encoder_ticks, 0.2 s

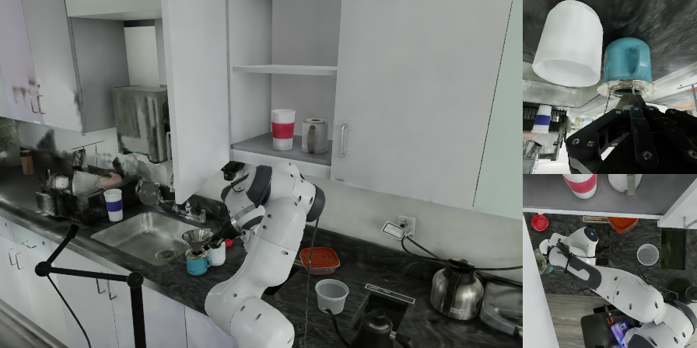R joints -28 30 54 -117 40 141 -114, 528 369 120, -11 75 -65, -98 -18 -4, 3. Camera -708 -267 887, 90 30 -31, 31 -95 0
1734,2393,2664,712,2505,3648,751,3

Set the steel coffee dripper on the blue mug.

1734,2392,2664,714,2502,3642,751,28
